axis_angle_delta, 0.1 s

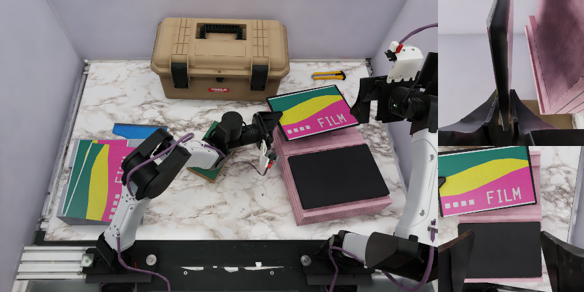R 303 -346 334, 75 12 -65, 15 -99 -1, 85. L 387 -157 161, 27 -96 -4, -4 4 -100, 11. Camera -156 25 960, 49 0 -87, 0 -100 0

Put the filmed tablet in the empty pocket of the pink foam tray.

right position: 0.0 0.0 0.0; rotation: 0.46 -0.12 -0.88 0.1; gripper: 8.5
left position: 1.5 -2.7 0.1; rotation: 0.21 -0.10 -0.97 7.1; gripper: 0.0
